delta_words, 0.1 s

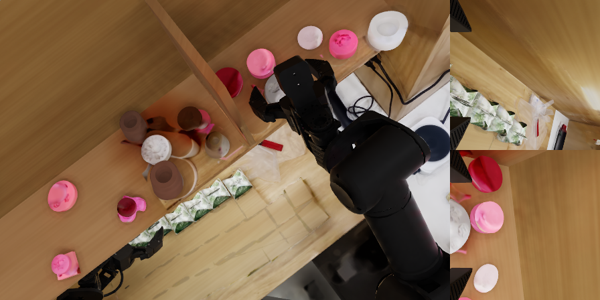R -60 801 373, -36 58 73, 90 1 44, 108. L -482 1180 136, 36 57 73, 90 0 -44, 108. Camera 1309, -20 94 26, 98 21 0

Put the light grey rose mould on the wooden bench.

R right 4 down 1 near 9 cw 1 close 1
